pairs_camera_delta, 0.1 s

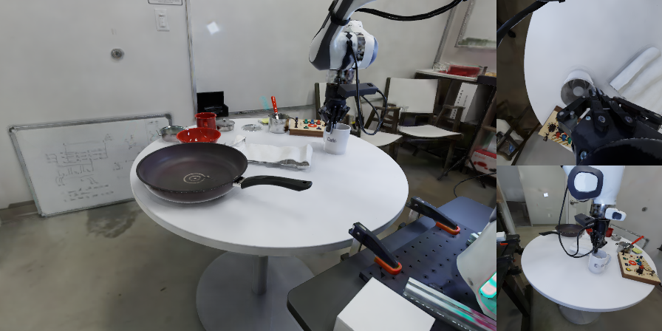R 295 -127 953, -2 89 45, -92 17 -36, 6. Camera 402, 2 -89 -45

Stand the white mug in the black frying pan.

position x=-1 y=-7 z=-3 rotation rx=+0.0 ry=-0.2 rz=+0.3 grip=-6
